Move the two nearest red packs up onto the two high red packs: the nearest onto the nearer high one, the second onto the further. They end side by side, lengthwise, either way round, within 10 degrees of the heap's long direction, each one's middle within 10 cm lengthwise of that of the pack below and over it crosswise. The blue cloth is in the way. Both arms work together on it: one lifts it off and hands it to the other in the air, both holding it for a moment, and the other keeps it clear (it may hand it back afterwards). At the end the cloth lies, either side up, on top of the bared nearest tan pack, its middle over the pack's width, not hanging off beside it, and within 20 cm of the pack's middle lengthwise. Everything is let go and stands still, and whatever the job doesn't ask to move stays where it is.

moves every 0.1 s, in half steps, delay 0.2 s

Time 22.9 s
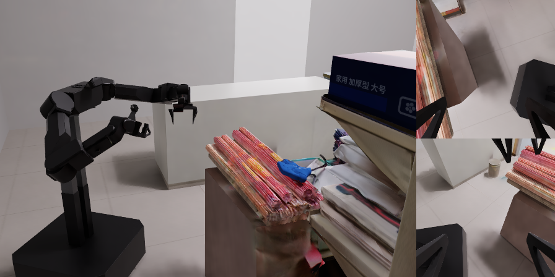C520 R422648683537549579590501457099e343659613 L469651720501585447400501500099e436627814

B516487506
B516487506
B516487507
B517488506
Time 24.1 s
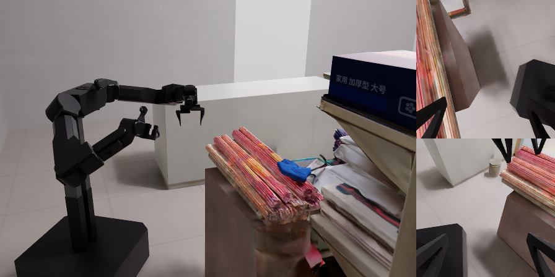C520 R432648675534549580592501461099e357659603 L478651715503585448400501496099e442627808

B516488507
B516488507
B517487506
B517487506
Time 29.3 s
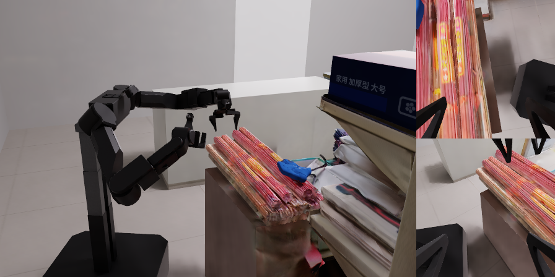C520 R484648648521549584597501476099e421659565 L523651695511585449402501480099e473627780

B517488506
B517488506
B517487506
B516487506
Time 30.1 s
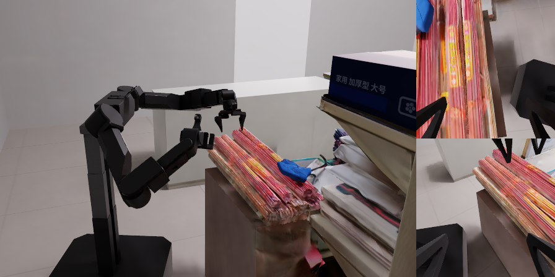C520 R493648645519549585598501478099e432659560 L530651692512585449402501478099e478627776

B517488506
B517488506
B516487506
B516487506
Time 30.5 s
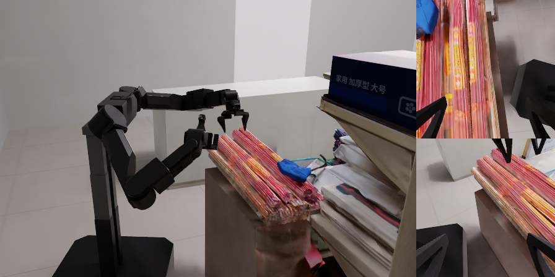C520 R497648643518549585598501479099e437659557 L534651691513585449403501477099e480627775

B516487506
B516487506
B517488506
B517488506
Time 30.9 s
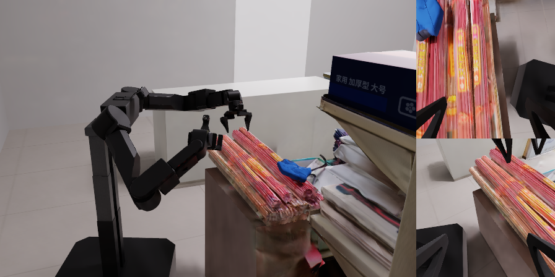C520 R501648642517549585598501481099e442659555 L537651690513585449403501475099e483627773

B517488506
B516487506
B516487506
B516487506
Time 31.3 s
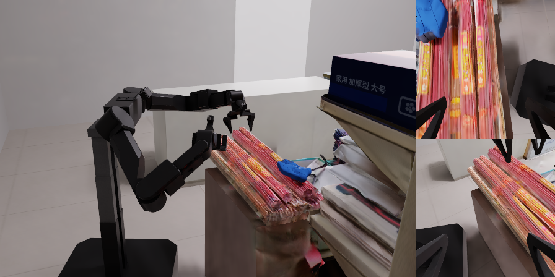C520 R505648640516549586598501482099e447659553 L541651689514585449403501474099e485627771

B516487506
B517487506
B517487507
B517488506
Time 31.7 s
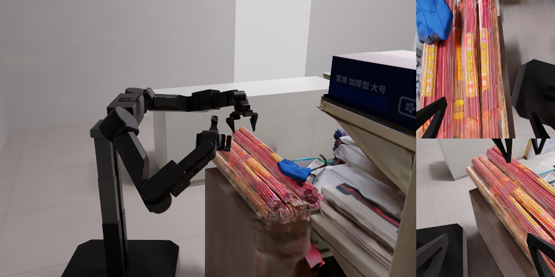C520 R509648639514549586599501483099e453659551 L545651688515585450404501473099e488627769

B516488506
B516488506
B516487506
B516487506
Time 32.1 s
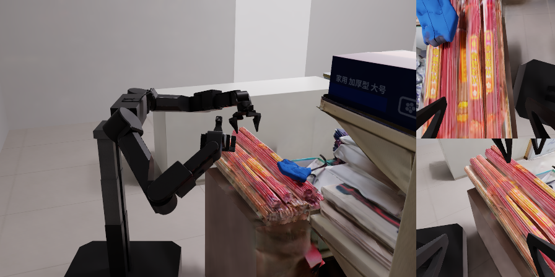C520 R514648637513549586599501484099e458659549 L548651687515585450404501472099e491627768

B516487506
B516487506
B516487506
B517488506
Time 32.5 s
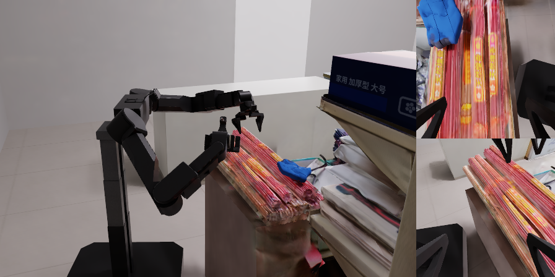C520 R517648636512549586599501485099e463659547 L551651686516585450404501471099e493627766

B517488506
B517488506
B516487506
B516487507
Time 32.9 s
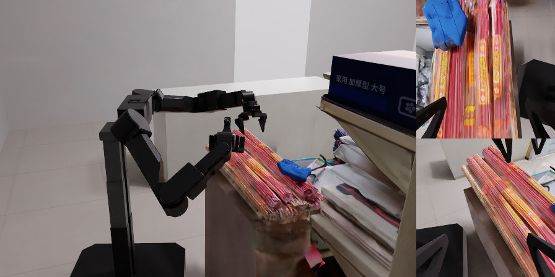C520 R522648635511549586599501487099e468659545 L555651685516585450405501470099e496627765

B516487506
B516487506
B516487506
B516487506
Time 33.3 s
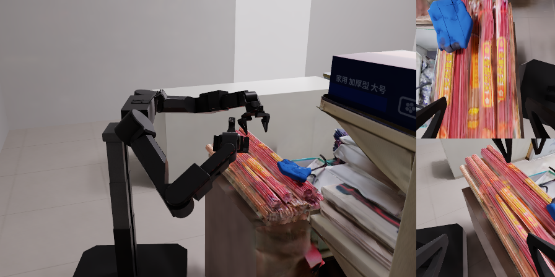C520 R526648633510549586599501488099e474659543 L559651684517585450405501468099e499627763

B517488506
B517488506
B517488506
B516487506
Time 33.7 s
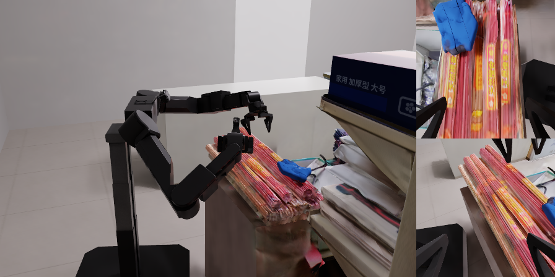C520 R531648632509549586599501489099e479659541 L563651683518585451406501467099e501627761

B516487506
B516487507
B516487506
B516487506
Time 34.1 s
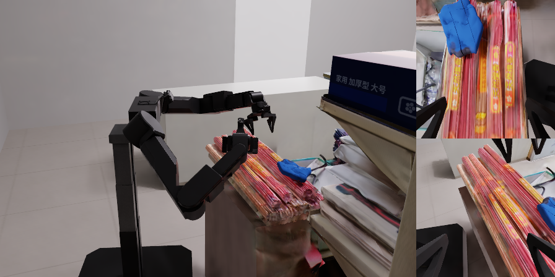C520 R534648631508549587600501490099e484659540 L566651683518585451406501466099e504627760

B516487506
B516488506
B516488506
B516488506
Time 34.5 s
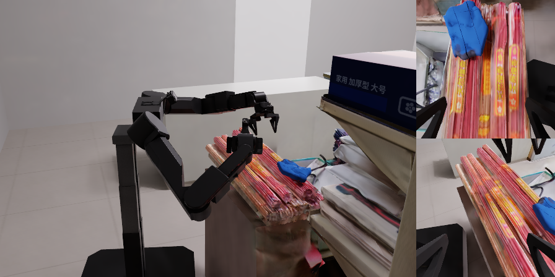C520 R539648630507549587600501492099e490659538 L570651682519585451406501465099e507627758

B512490505
B508493503
B505496501
hold
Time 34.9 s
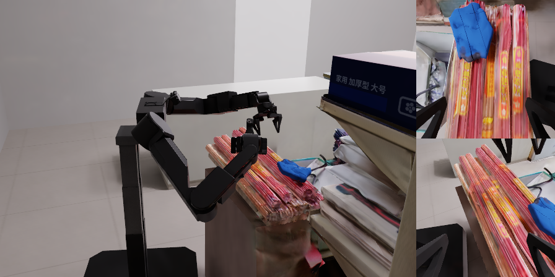C520 R542648629506549587600501493099e494659537 L573651682519585451407501464099e509627758

hold
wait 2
L513522483
L529542464502498502500
L534558453504498504500e532500452
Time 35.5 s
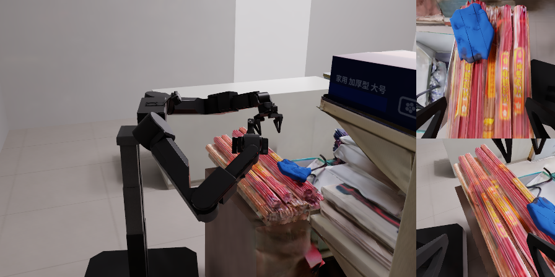C520 R543648629506549587600501493099e495659536 L575652680521585451407502464099e511627754

L536564453502498506500e532500450
L539564469506494504500
L541548469504494502500
L522538478
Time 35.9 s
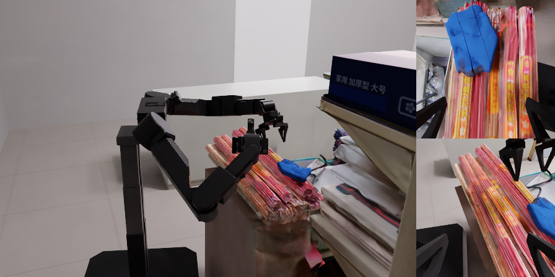C520 R543648629506549587600501493099e495659536 L582662670520585452407502463099e516627747

L519534484
L521536488502496502500
L519540486504494504500
L511538483502498504500
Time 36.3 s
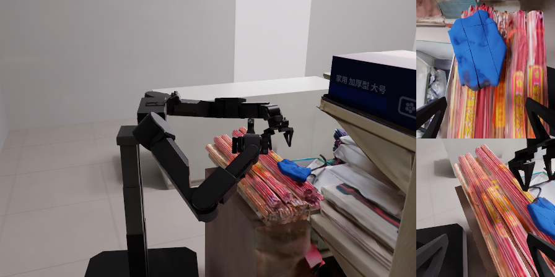C520 R543648629506549587600501493099e495659536 L586665666521586453408502462099e519628741

L507536487
L508536497502496506500
L506534497503496506500
L507532493
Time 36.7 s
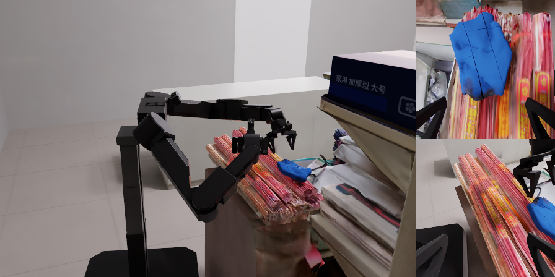C520 R543648629506549587600501493099e495659536 L588668664521586453408502461099e520628738

L505532490
L505532492
L502528498
L500526502
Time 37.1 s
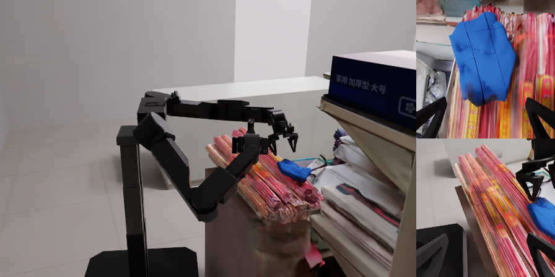C520 R543648629506549587600501493099e495659536 L589670662521586454408501461099e521629735

L498522502
L498522502
L498522502
L498518500
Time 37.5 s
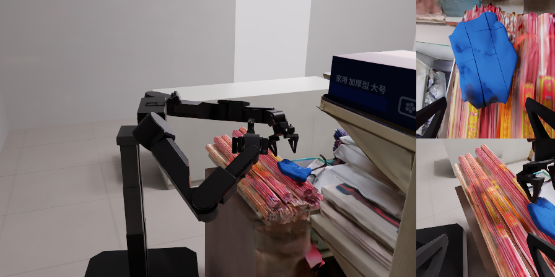C520 R543648629506549587600501493099e495659536 L590671662520587454408501460099e522629735

L498508500
L500502500
hold
hold
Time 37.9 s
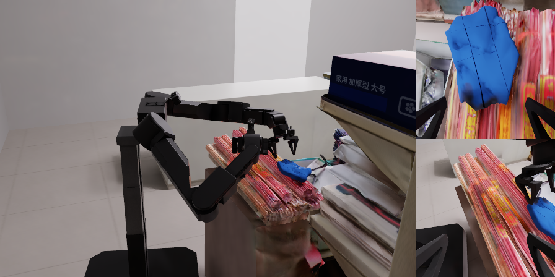C520 R543648629506549587600501493099e495659536 L589672662520587455408500460099e522631733

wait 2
L503522492500502500500
L507544483
L506556480500504502500
L503550484
L508534495
L507524491
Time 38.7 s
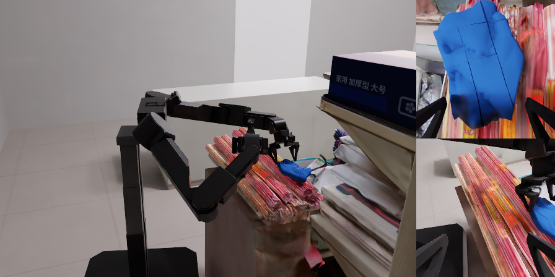C520 R543648629506549587600501493099e495659536 L591681658519587454407501463099e523633730

L505518486
L503514486
L505512490
L505510492
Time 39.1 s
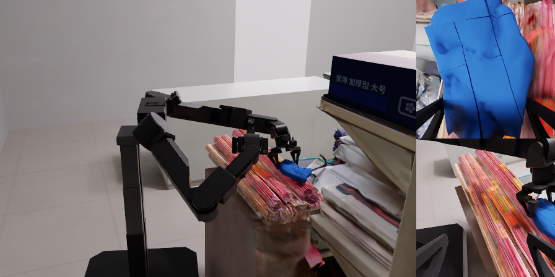C520 R543648629506549587600501493099e495659536 L592684656519587454407501463099e524634726

L505510490
L505508488
L503506488
L502504494
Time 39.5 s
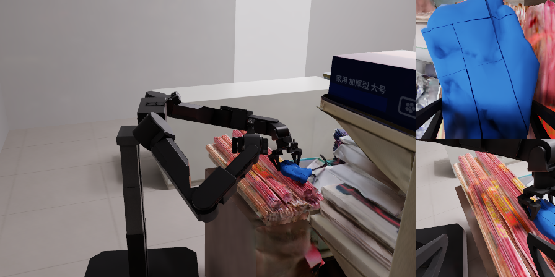C520 R543648629506549587600501493099e495659536 L593686654519587454407501463099e524634724

hold
L502502502500502500460
L500500502500502500460
L502498502500498500460
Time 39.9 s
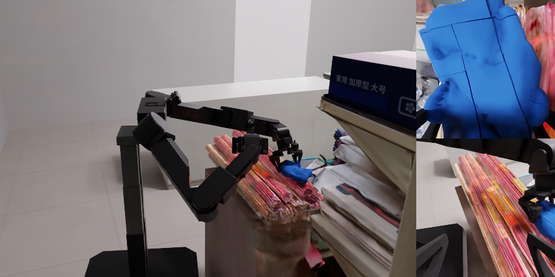C520 R543648629506549587600501493099e495659536 L593686653518587454407500464078e525634722

L502496500500500500460
L500498500500502500460
L502498502500500500460
L504498502500498500460
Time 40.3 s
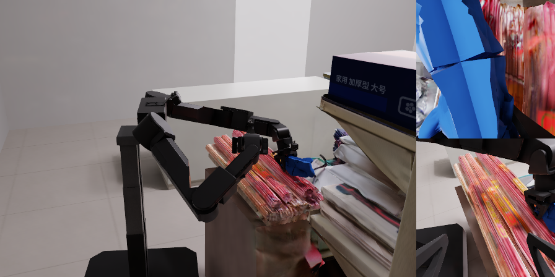C520 R543648629506549587600501493099e495659536 L593686653518587453407500464041e525634722

L504498502500498500461
L502498502500498500461
L502498504500500500461
hold
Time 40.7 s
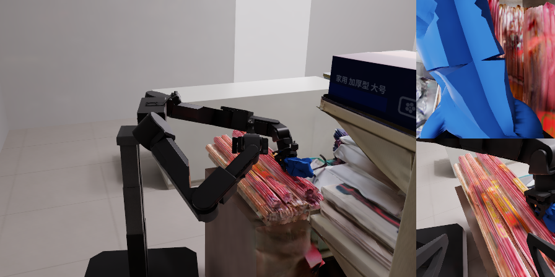C520 R543648629506549587600501493099e495659536 L593686653518587453407500463039e525634722

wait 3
L500470500
L502442500
L504432496
L494420500495504494490
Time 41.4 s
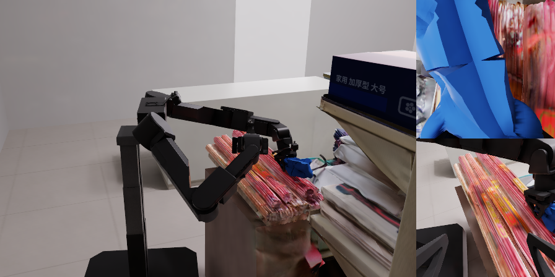C520 R543648629506549587600501493099e495658536 L592685654516588456407498463039e525633723

Re501486492 L476418504494508496490
Re501484492 L476430504495510494490
R502502494 L463442505493514493490
L441454507490520495490
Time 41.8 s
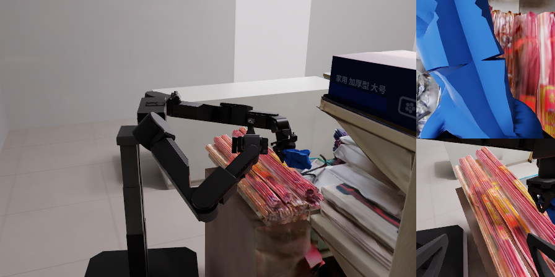C520 R543649629506549587600501493099e495658536 L588673656515587454406499467039e523630729

L436464517490520495490
L432472519490520495490
L425480514492522497490
L423486512492522499490
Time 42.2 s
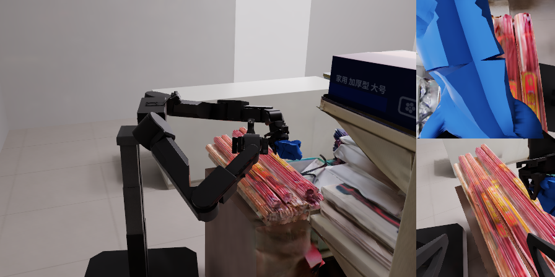C520 R543648629506549587600501493099e495657535 L578666660512585448403500478039e519629740

R512512497502498502500 L427484514490522497490
R525520494504496500500 L424484516490522497490
R537524493506498504500 L430486518492520497490
R526518496506500504500 L451490508494514500490
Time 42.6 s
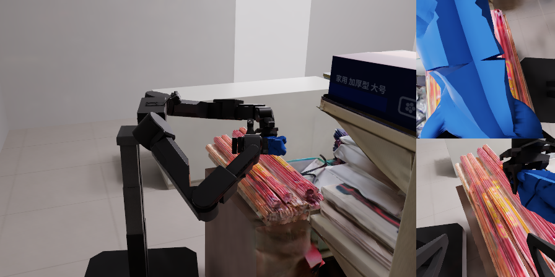C520 R544649628505549587600499495099e495657535 L566664664505582444401499490039e515631748

R511510509506500504500 L461490505494510500490
R501506514 L459490505494512500490
R499504512 L461492509496510500490
R499504512 L467492507496508498490
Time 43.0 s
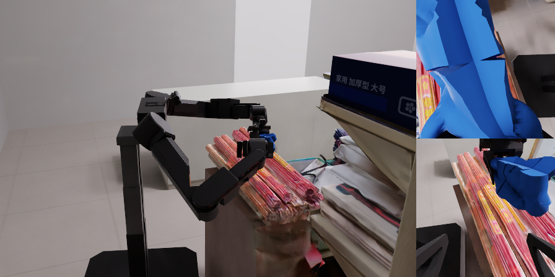C520 R548651626505548588600500494099e495657536 L557663666501581441400499498039e511631754

R499504512 L470492502494508500490
R499504508 L474494502494508500490e491492515
R500504502 L478494502496506500490e491490513
R500504502 L477498508502506500490
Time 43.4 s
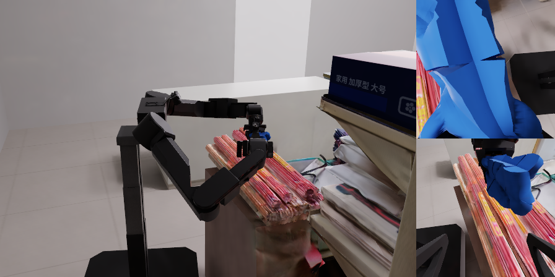C520 R547651628504547588600501495099e496658537 L553662667498579439400499502039e510631756

L480488502498508498490
L482488503498506496490
L488488501
L492490499
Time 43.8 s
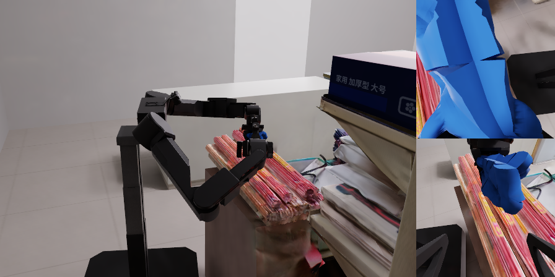C520 R547652628504547588600501495099e496658537 L551662668496579439400499504039e509631758

L494490498
L494490498
L494490498
L494492500
L498492500
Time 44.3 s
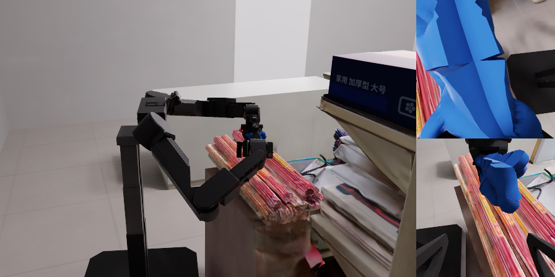C520 R547652628504547588600501495099e496658537 L550662668496579439400499505039e508631758

L500494502
hold
hold
hold
